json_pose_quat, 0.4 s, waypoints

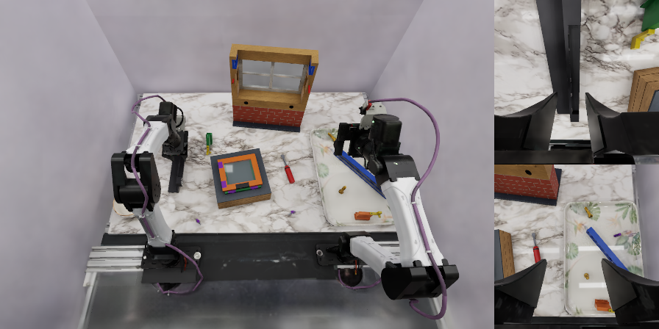R 300 -298 264, 83 1 -55, 1 -100 1, 83. L 371 305 73, 26 1 -96, 0 -100 0, 42. Camera -167 47 949, 50 -1 -87, -2 -100 0
{"right": {"position": [0.300, -0.298, 0.264], "rotation": [0.001, 0.881, 0.008, 0.472], "gripper": 0.083}, "left": {"position": [0.371, 0.305, 0.073], "rotation": [0.002, -0.991, -0.002, -0.132], "gripper": 0.042}}

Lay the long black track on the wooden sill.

{"left": {"position": [0.376, 0.304, 0.052], "rotation": [0.002, -0.991, -0.002, -0.131]}}
